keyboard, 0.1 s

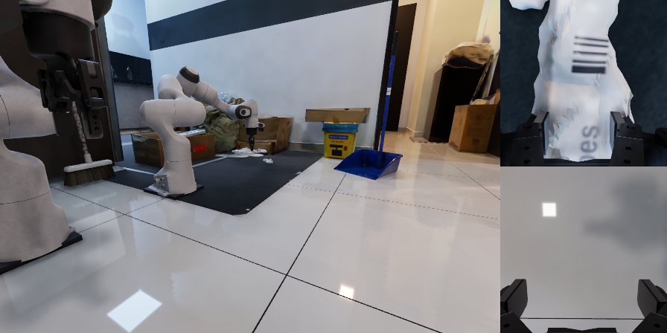R -271 31 353, 1 100 0, -87 0 49, 85. L 10 253 1520, 0 100 0, 7 -1 -100, 39. Camera 347, 0 24 97, 100 0 0

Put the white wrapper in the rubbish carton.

L> a14 r10 w2 q1 x39
